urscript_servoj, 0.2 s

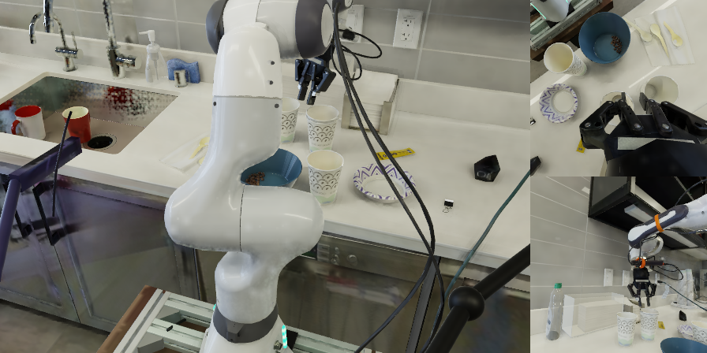R joints 15 29 -18 -81 16 89 32, 606 59 160, -33 15 -93, 57 82 -7, 36. Camera -589 -246 790, 76 27 -58, 33 -94 -1
servoj([0.2601, 0.5034, -0.3056, -1.4104, 0.2805, 1.5547, 0.5571])
rq_move(152)

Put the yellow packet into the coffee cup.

servoj([0.2309, 0.4986, -0.3301, -1.4231, 0.2720, 1.6013, 0.5512])
rq_move(151)
